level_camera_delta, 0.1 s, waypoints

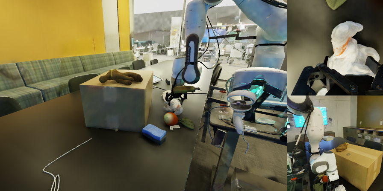R 233 432 898, 1 100 9, -99 3 -16, 85. Camera 483, 0 37 93, 100 0 0

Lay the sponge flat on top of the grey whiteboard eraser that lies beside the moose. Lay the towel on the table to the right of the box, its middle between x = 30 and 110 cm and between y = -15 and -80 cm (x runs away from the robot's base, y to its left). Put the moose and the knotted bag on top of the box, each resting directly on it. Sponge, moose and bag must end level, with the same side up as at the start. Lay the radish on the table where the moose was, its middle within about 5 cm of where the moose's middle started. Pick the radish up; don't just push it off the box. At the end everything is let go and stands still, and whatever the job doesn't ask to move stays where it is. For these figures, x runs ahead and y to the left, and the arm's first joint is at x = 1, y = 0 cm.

R495514505502499503500
